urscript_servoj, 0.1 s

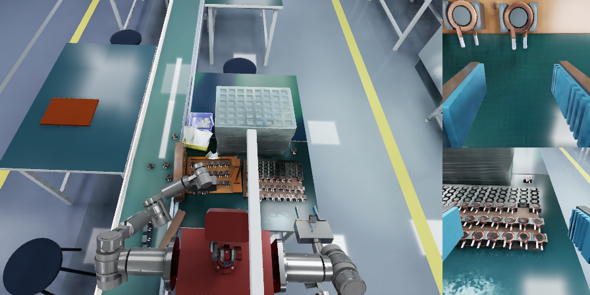R joints 47 -93 80 124 -34 -12 -154, 288 -382 176, 94 2 -34, 2 -100 1, 74. L joints -127 -102 150 -79 -27 106 -69, 390 114 77, 1 -1 -100, 6 -100 1, 47. Camera -107 18 1342, 53 1 -85, 3 -100 1
servoj([0.8143, -1.6253, 1.3948, 2.1584, -0.5964, -0.2096, -2.6916]) # right
rq_move(0) # right
servoj([-2.2120, -1.7764, 2.6208, -1.3814, -0.4671, 1.8508, -1.2032]) # left
rq_move(94) # left

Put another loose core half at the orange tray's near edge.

servoj([0.8161, -1.6194, 1.4004, 2.1573, -0.5915, -0.2073, -2.6885]) # right
servoj([-2.2060, -1.7739, 2.6253, -1.4184, -0.4701, 1.8789, -1.2217]) # left
rq_move(95) # left
